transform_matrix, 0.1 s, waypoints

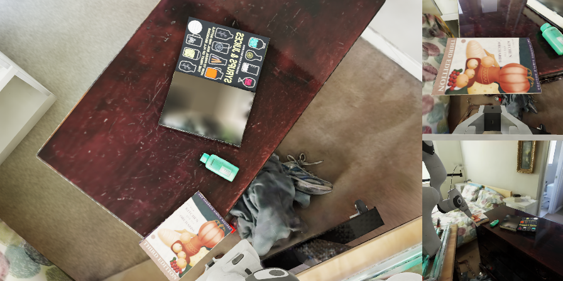R 254 319 69, 36 10 -93, 28 -96 1, 0. Camera 375 269 1340, 12 -5 -99, -41 -91 0
matrix: 0.890 0.282 0.357 0.254 0.264 -0.959 0.099 0.319 0.371 0.006 -0.929 0.069; gripper: 0.000

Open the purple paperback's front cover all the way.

matrix: 0.885 0.299 0.358 0.247 0.279 -0.954 0.105 0.322 0.373 0.007 -0.928 0.049
